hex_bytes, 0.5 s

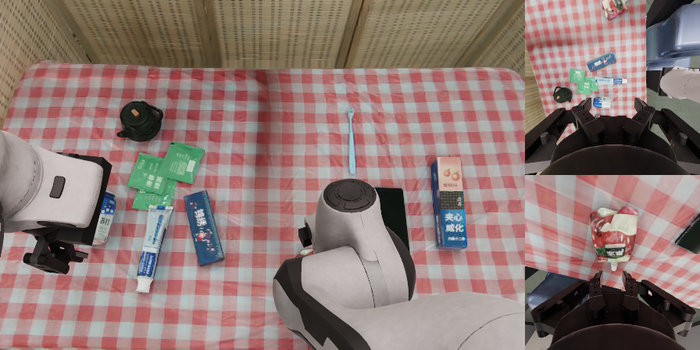R 151 780 51, 10 94 -33, 94 2 33, 40. L -244 522 133, 3 100 4, -10 4 -99, 85. Camera 846, 1 93 37, 100 -1 0

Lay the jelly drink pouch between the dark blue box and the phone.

7B080E832800800800872800800800800800800000
